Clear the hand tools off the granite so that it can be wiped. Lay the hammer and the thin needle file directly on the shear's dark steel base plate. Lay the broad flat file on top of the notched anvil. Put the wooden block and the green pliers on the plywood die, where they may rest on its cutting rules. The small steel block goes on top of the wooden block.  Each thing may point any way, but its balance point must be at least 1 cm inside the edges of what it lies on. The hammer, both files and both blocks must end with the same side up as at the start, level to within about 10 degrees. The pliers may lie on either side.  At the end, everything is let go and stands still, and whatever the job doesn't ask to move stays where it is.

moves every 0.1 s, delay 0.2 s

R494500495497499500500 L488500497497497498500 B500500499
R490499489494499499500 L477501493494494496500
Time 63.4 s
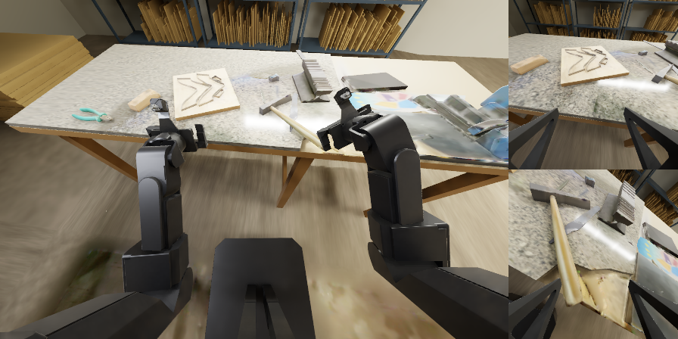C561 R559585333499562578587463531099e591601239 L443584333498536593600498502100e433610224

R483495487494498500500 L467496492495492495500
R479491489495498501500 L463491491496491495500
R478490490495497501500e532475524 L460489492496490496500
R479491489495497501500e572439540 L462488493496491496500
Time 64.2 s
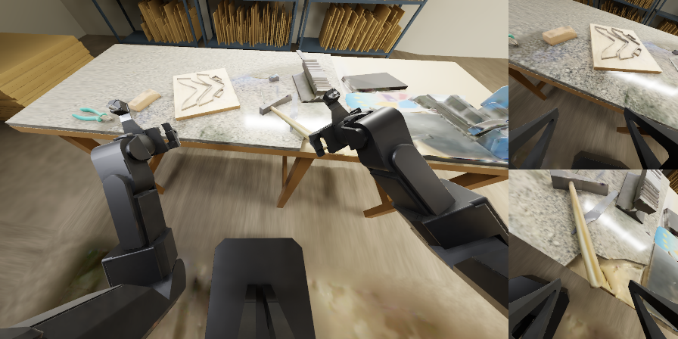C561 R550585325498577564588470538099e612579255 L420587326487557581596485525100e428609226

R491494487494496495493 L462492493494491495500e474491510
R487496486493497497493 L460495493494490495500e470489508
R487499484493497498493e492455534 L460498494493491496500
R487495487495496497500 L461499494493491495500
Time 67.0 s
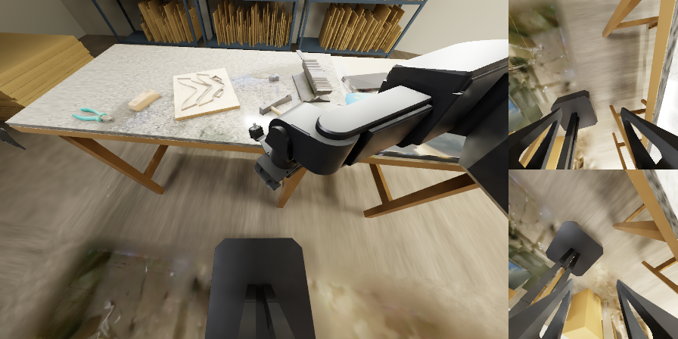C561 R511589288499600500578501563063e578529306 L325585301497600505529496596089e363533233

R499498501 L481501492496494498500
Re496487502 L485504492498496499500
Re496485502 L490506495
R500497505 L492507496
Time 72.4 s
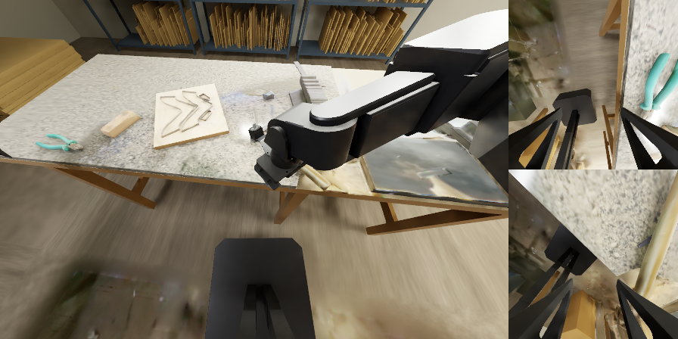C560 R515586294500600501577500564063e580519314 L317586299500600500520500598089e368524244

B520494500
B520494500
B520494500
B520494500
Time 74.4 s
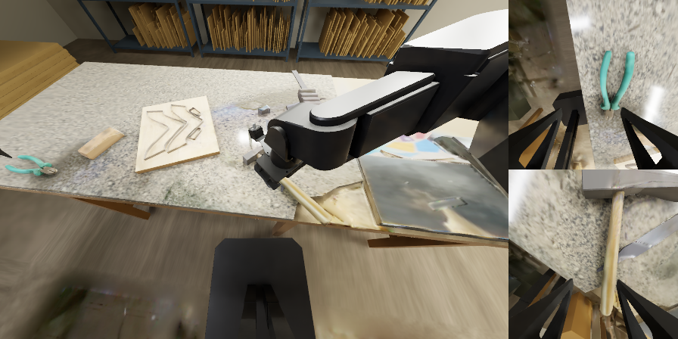C559 R514585294500600501577500564063e579518313 L316584299500600500520500598089e367523244

B505498500
hold
hold
hold
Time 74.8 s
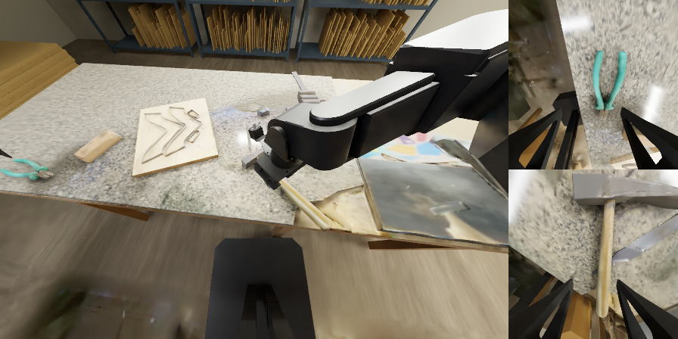C560 R516585293500600501578500563063e581518312 L318585300500600500521500598089e368524244

R505504507
R510508514
R513519515500503499500
R512528512500505499500
R506530504
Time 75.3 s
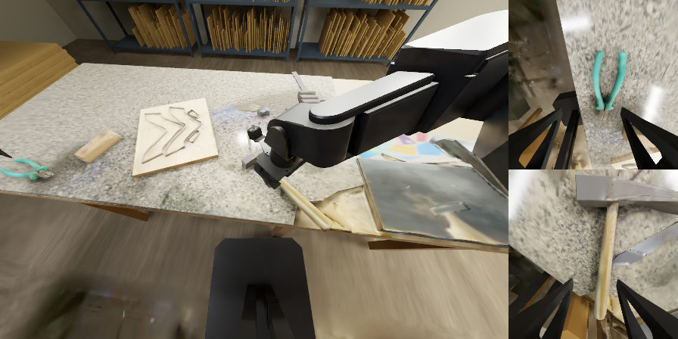C560 R516587295499600500576501565063e582519312 L318585300500600500521500598089e368524244

R506532498
R506523499
R506515500
R505510500
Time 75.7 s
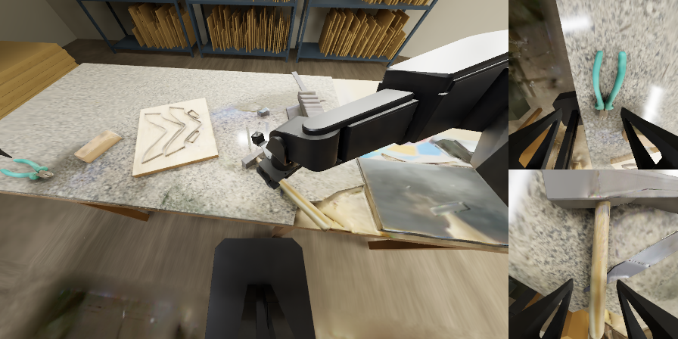C560 R517595298499600501577500564063e583523311 L318585300500600500521500598089e368524244

R505509499
R505508498
R505507499
R505507499
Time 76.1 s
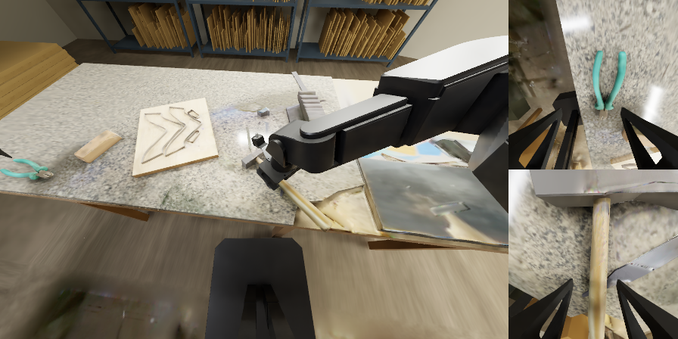C560 R517598298500600501577500564063e583525311 L318585300500600500521500598089e368524244

R505507499
R505507499500501499460
R504505499500501499460
R501502500500500500460
R501501500500500500471
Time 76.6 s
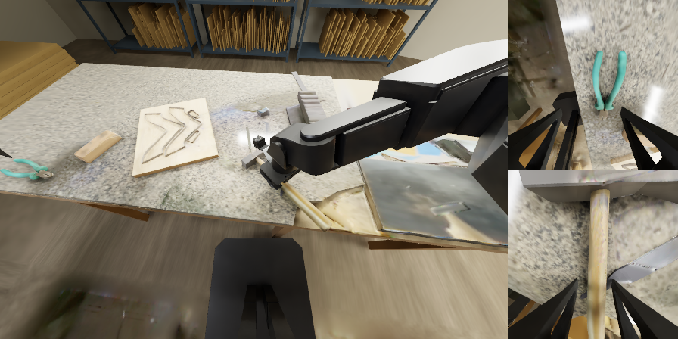C560 R518599297500600500577500563039e584526311 L318585300500600500521500598089e368524244

R501501500500500500476
R500501500500500500476
R500501500500500500476
R500494500
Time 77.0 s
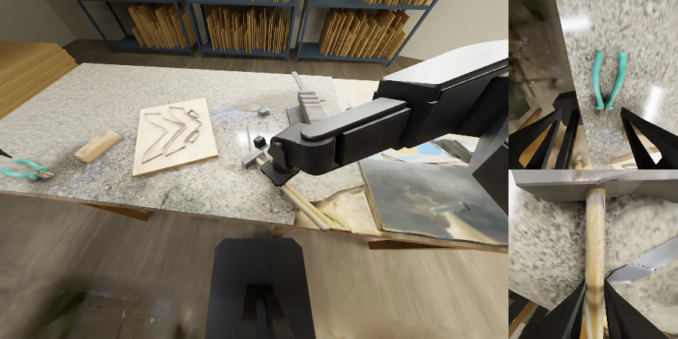C560 R518599298500600501578499563025e584526311 L318585300500600500521500598089e368524244

R501486500
R500477500
R498468501
R496471503502499502490
R495481504503498503490
R497490500
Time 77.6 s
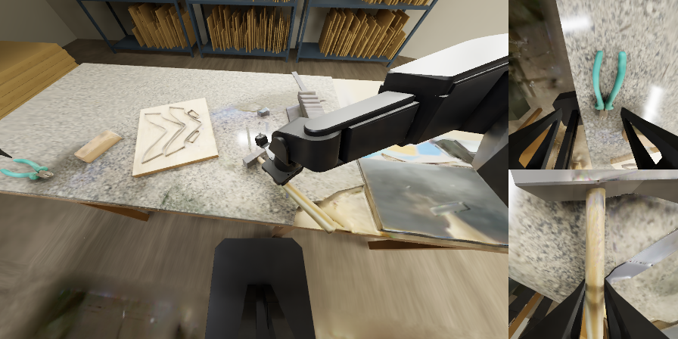C560 R519595297502600498578500562025e585524311 L318585300500600500521500598089e368524244

R498491499
R497491499
R497491499
R497492501
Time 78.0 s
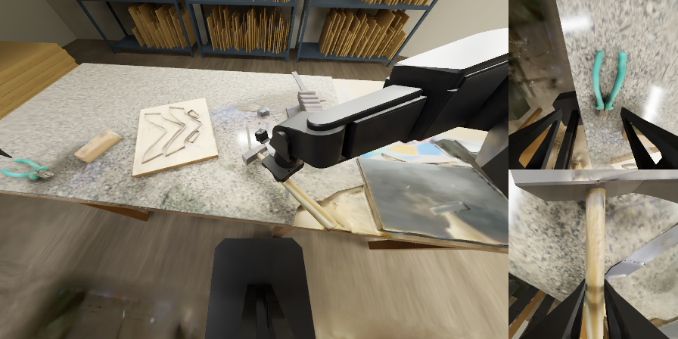C560 R519593298501600499579500562025e585522311 L318585300500600500521500598089e368524244

R497494502
R499497500
R499499500
hold
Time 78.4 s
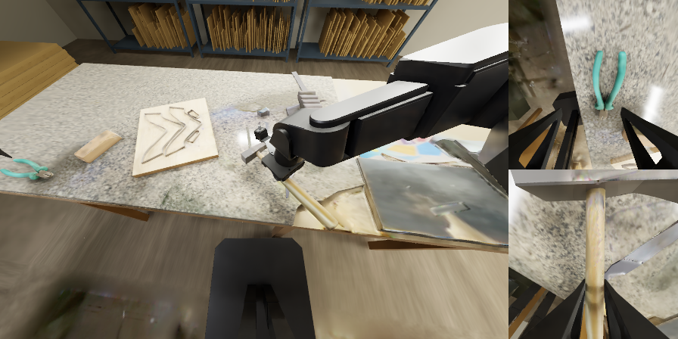C560 R519591298500600500578500563025e585521311 L318585300500600500521500598089e368524244

hold
hold
R500488500 L504500509500501500500
R500477500 L509499518
R506469501502498501490 L512507522500502500500
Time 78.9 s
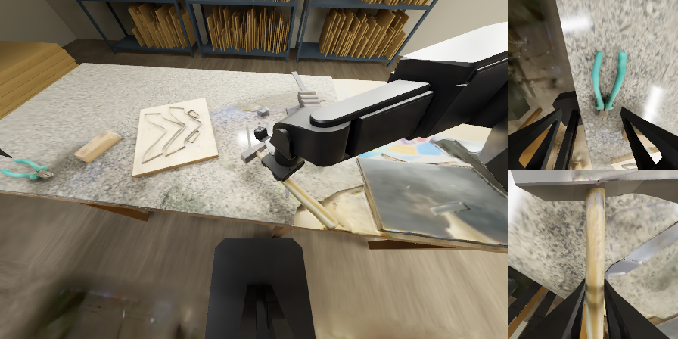C560 R519590297500600500578500563025e586519311 L318585300500600500521500598089e369524245

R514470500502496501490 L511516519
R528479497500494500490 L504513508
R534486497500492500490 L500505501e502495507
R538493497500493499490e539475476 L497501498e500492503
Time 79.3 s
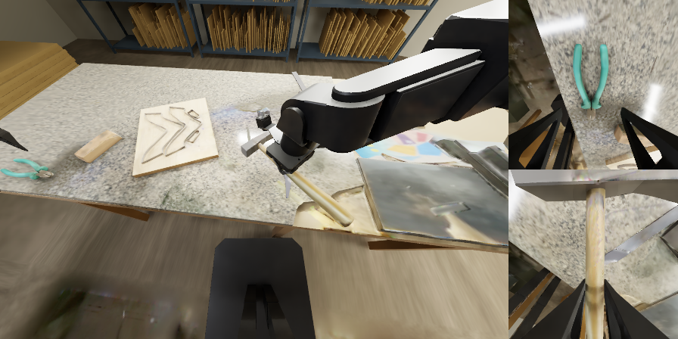C560 R522579297499600500574500567025e590511308 L322587308501600501524499597089e370526250

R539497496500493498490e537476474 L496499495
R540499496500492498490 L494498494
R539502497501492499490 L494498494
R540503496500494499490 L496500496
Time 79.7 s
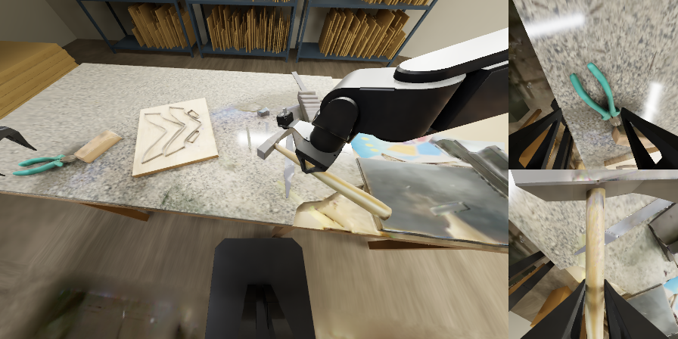C560 R535575295499600500564501577025e606501299 L323589309501600500525499597089e371525252

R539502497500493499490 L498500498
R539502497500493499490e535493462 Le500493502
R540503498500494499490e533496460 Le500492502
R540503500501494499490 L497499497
